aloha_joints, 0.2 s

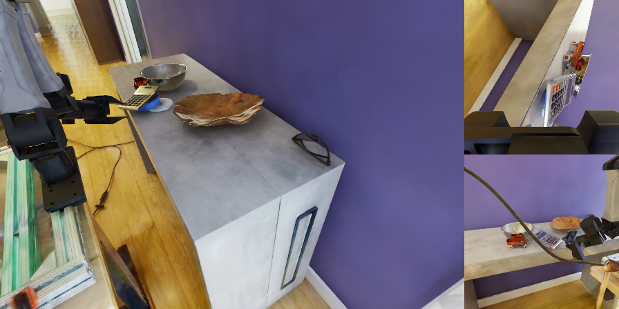R joints 78 120 23 58 37 -74, 200 286 45, 72 49 -49, 31 41 86, 40. Camera 118 -530 433, 41 65 -64, 83 -56 -4
[1.362, 2.087, 0.410, 1.009, 0.648, -1.300, 0.54]

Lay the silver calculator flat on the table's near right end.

[1.362, 2.142, 0.419, 1.155, 0.658, -1.356, 0.54]
